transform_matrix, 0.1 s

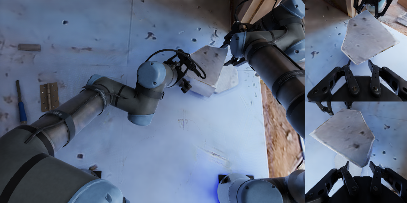R 536 -254 96, -11 50 -86, 98 22 0, 70. L 433 -82 112, 33 -39 -86, -77 -64 -1, 60. Camera 74 16 973, 29 2 -96, 3 -100 -1
right matrix: -0.187 0.976 -0.112 0.536 0.838 0.218 0.500 -0.254 0.512 0.000 -0.859 0.096; gripper: 0.070
left matrix: 0.544 -0.770 0.335 0.433 -0.662 -0.638 -0.392 -0.082 0.516 -0.008 -0.857 0.112; gripper: 0.060

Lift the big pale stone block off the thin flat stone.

right matrix: -0.180 0.976 -0.123 0.536 0.815 0.218 0.536 -0.253 0.550 -0.004 -0.835 0.092
left matrix: 0.542 -0.770 0.337 0.432 -0.655 -0.639 -0.404 -0.081 0.527 -0.002 -0.850 0.110
